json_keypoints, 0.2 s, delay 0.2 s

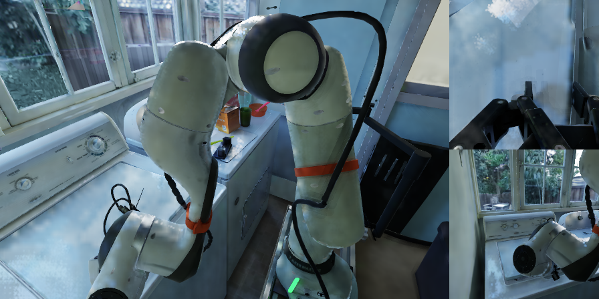R 445 137 32, 48 -65 -59, -82 -10 -56, 45. Camera 43 437 647, 35 -76 -55, -91 -42 0
{"arm": {"points": [387.7, 215.7, 102.7, 472.1, 140.8, 50.5, 418.3, 134.1, 14.0]}}

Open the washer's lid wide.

{"arm": {"points": [400.9, 220.3, 140.5, 484.8, 136.1, 104.0, 439.3, 136.2, 57.3]}}
